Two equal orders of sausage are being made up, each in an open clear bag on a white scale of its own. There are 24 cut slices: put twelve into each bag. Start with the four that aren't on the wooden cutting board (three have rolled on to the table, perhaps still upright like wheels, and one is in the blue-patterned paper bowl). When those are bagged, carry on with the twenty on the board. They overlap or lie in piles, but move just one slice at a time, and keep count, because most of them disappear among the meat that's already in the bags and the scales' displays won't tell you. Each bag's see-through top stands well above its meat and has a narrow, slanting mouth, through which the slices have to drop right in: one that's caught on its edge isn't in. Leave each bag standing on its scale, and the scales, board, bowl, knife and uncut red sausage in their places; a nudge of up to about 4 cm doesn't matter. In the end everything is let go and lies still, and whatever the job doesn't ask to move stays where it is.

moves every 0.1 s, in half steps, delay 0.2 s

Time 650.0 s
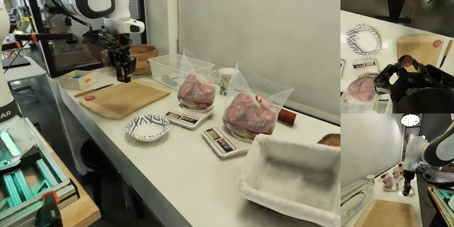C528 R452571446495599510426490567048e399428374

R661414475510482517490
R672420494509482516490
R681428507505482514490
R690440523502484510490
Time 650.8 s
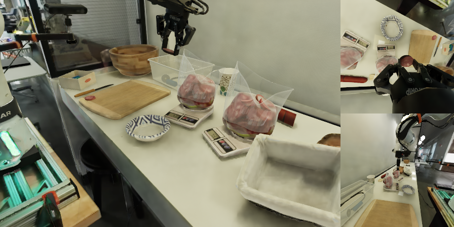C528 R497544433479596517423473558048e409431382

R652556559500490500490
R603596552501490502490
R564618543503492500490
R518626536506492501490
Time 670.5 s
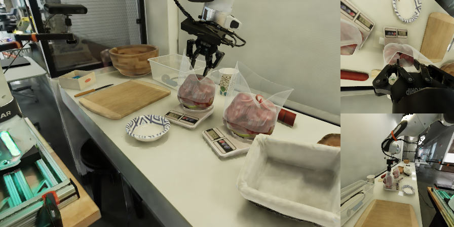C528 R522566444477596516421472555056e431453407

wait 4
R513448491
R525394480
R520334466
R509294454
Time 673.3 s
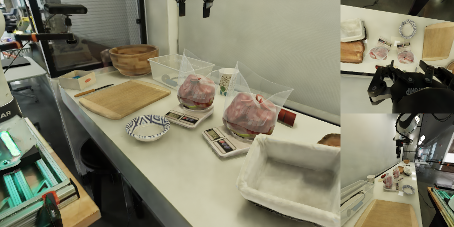C528 R516519420500600500431500572089e406429375

R504498499
R504498499
hold
hold
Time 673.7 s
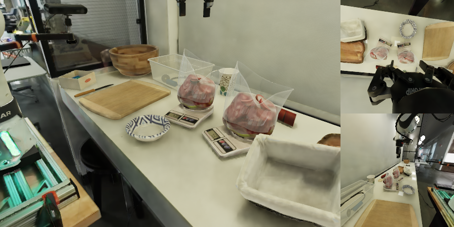C528 R516519420500600500431500572089e406429375

hold
hold
hold
hold
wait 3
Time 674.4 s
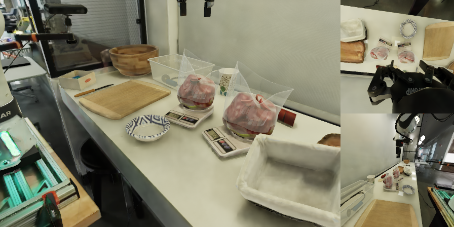C528 R516519420501600500431501572089e406430375

hold
hold
hold
hold
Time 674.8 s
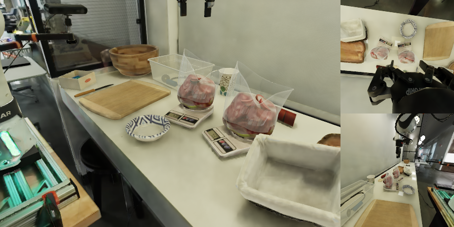C528 R517519420501600500431501572089e406430376

hold
hold
hold
hold
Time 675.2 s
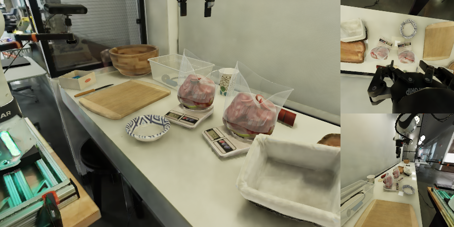C528 R517519420501600499431501572089e406430376

hold
hold
hold
hold
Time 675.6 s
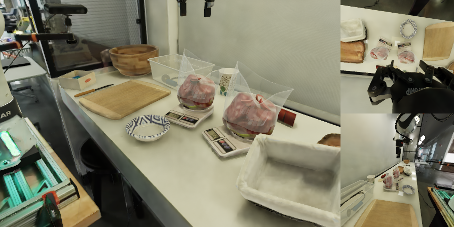C528 R516519420500600500431501572089e406430376

done
